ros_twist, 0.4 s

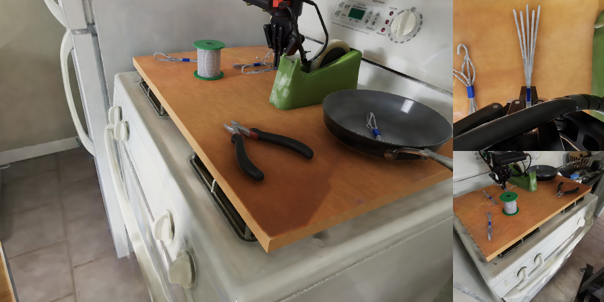R 763 114 98, 6 0 -100, -22 -98 -2, 8. Camera 175 -368 336, 55 62 -56, 77 -64 5

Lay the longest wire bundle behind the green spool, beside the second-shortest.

twist: {linear: {x: 0.000, y: -0.001, z: -0.025}, angular: {x: 0.00, y: 0.00, z: -0.03}}
gripper: {position: 0.000}
